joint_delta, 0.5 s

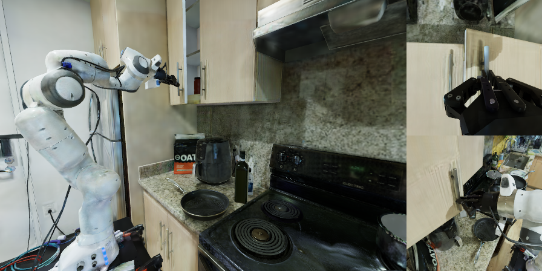R joints 21 -29 7 -110 -33 143 37, 512 235 705, 93 9 -37, -10 100 -1, 12. Camera -36 -738 541, 61 78 -15, 79 -62 -1

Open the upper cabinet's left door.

R475426604474475417595488
